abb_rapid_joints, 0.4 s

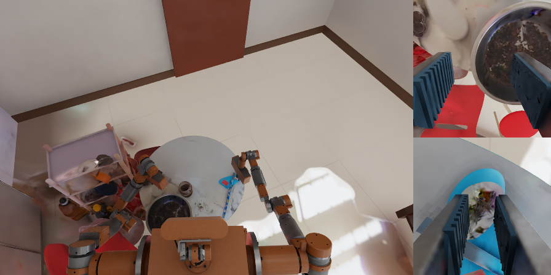R joints 141 -91 -102 -31 9 81 75, 551 -236 21, 0 0 -100, -92 -39 0, 18. L joints -117 -88 130 -113 -24 131 -15, 423 247 259, 0 1 -100, -60 -80 0, 43. Camera -81 -42 1470, 55 1 -83, -3 -100 -2
T_ROB_R: MoveAbsJ [140.8,-90.8,-102.5,-30.7,9.4,81.3,74.5], vmax, fine, tool0;
T_ROB_R: g_MoveTo 18.0;
T_ROB_L: MoveAbsJ [-116.7,-88.2,129.5,-112.8,-23.7,130.6,-14.6], vmax, fine, tool0;
T_ROB_L: g_MoveTo 42.8;

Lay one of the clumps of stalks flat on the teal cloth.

T_ROB_R: MoveAbsJ [141.0,-90.9,-102.5,-30.0,9.4,80.7,74.5], vmax, fine, tool0;
T_ROB_R: g_MoveTo 14.9;
T_ROB_L: MoveAbsJ [-116.3,-88.7,130.0,-112.5,-23.8,130.0,-14.4], vmax, fine, tool0;
T_ROB_L: g_MoveTo 42.2;
